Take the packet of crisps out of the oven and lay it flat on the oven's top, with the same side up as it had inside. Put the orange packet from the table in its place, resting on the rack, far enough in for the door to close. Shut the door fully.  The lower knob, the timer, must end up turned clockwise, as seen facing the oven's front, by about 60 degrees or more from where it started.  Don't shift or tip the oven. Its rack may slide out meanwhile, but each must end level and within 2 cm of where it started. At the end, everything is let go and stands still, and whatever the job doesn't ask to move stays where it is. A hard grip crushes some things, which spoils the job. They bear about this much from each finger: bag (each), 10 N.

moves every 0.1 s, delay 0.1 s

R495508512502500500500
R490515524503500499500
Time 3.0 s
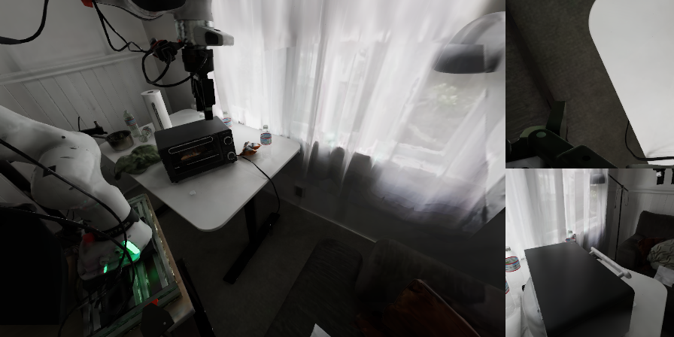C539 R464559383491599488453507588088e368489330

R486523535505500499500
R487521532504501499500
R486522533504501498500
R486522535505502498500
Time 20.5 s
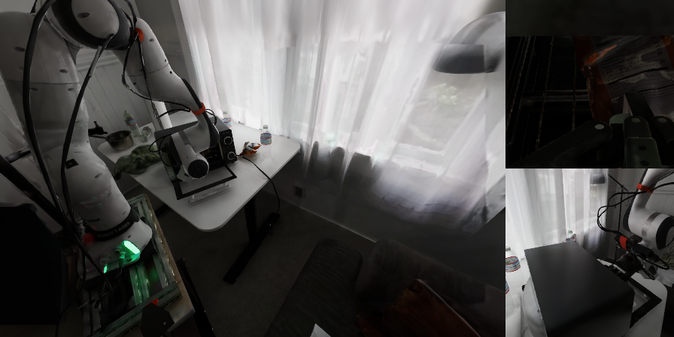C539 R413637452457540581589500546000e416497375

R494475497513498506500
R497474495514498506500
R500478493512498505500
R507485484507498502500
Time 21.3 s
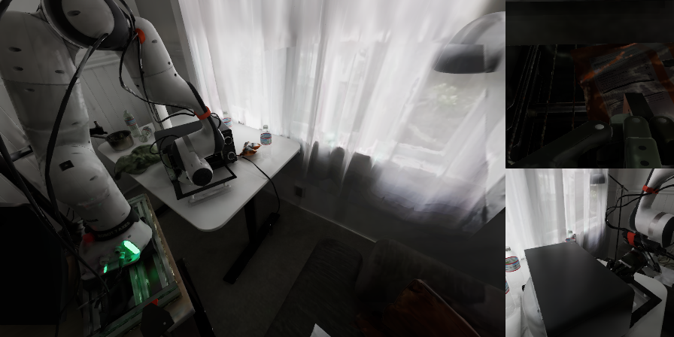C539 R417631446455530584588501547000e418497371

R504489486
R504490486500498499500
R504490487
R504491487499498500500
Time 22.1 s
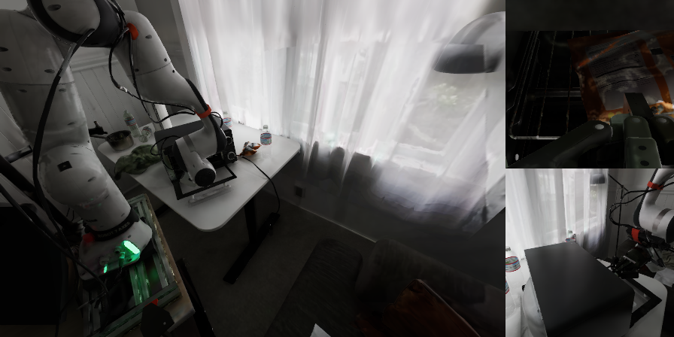C539 R420630442455532583588500547000e418495368

R500494492
R498494493
R498494494
R498494494
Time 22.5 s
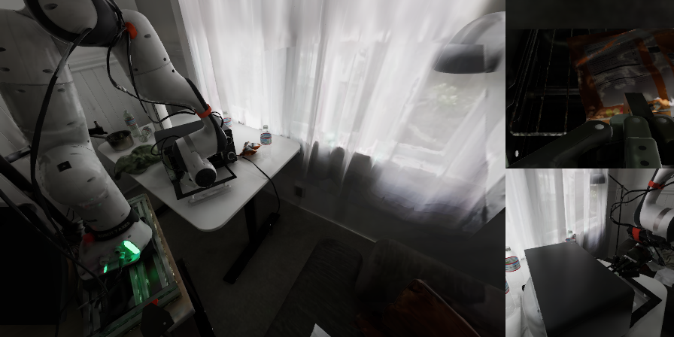C539 R420630441455532583588500547000e417495367

R500494496
R500496497
R499497499
hold
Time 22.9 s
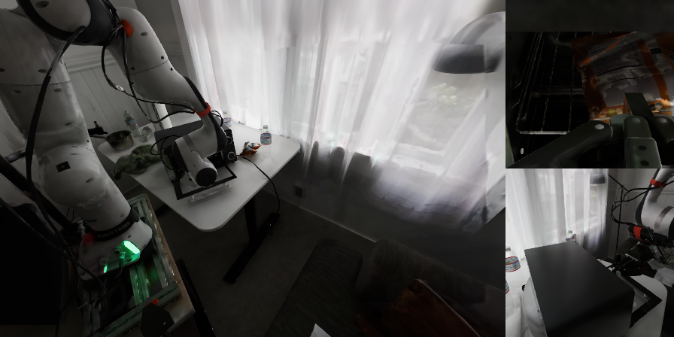C539 R420628440454532583588500548000e417494366

R498500501
R498501502
R499501502
R499501502
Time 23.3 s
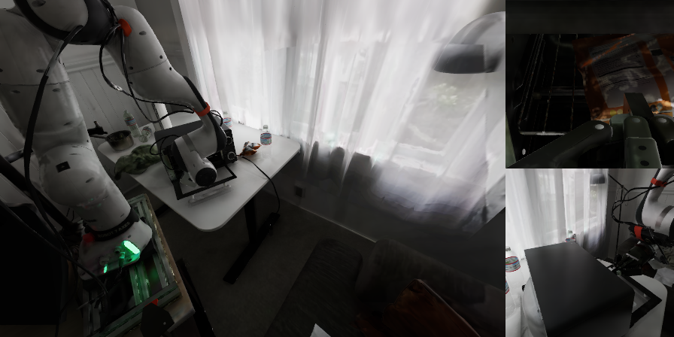C539 R420628440454532583588500548000e416494365

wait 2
R501501501
R501501501
R502501501
R492505512
R483509523501501500500
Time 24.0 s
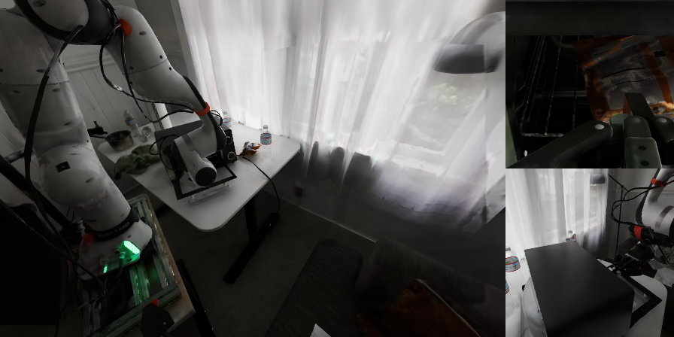C539 R419628440454532583587501549000e416494366

R478511529
R474515535
R474517538
R479517537
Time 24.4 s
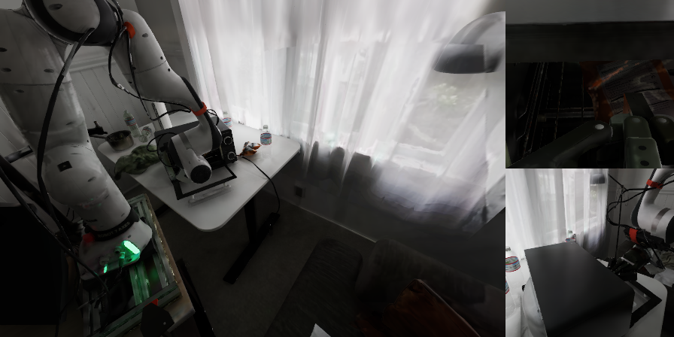C539 R412629449454530583588502548000e415495370

R480517540500499497500
R482517542499500496500
R484516539499500496500
R488522529499500496500
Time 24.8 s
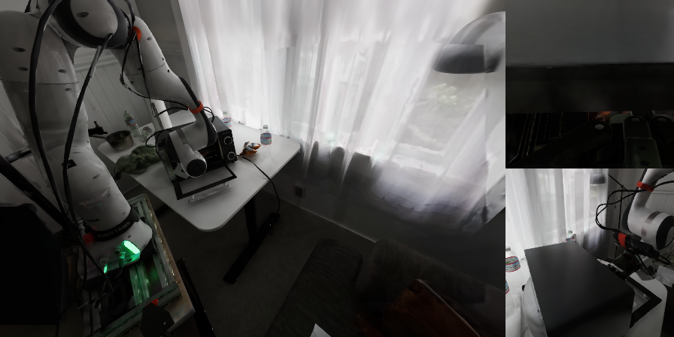C539 R404631461454531583588502548000e415497376

R493527519499500497500
R499526510
R503521505
R506518498494501493500
